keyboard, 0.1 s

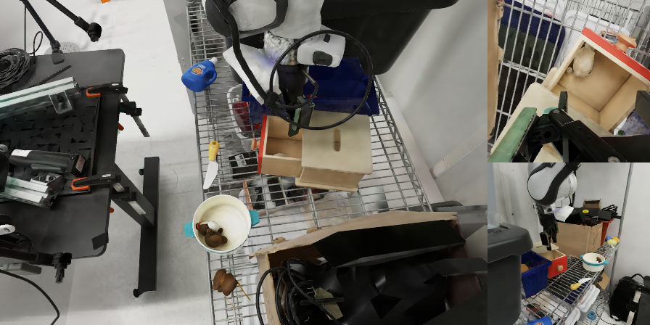R 82 558 379, 3 98 -19, -45 18 88, 71. Camera 713, -1 89 45, 100 1 0

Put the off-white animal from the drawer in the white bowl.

> f2 s1 k1 e2 x1
